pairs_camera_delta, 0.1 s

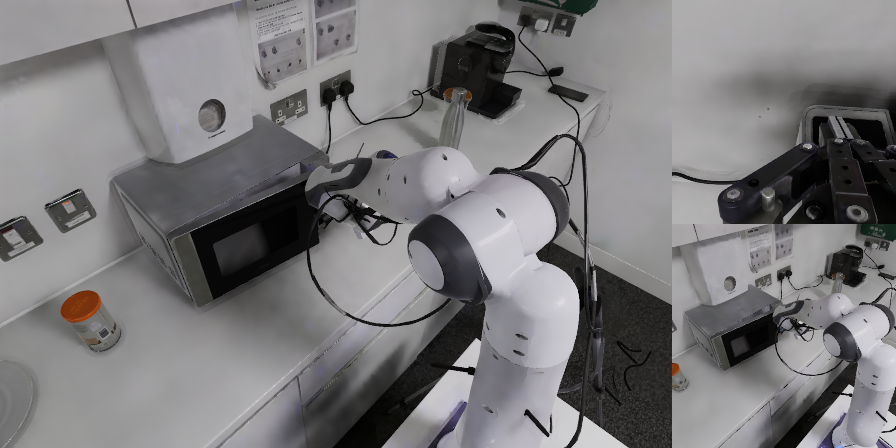R -21 -17 1168, -40 33 85, -67 53 -52, 0. Camera 856, -1 -72 -70

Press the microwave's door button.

position x=+32 y=-4 z=-42 rotation rx=-0.9 ry=+0.7 rz=+1.2 grip=+1
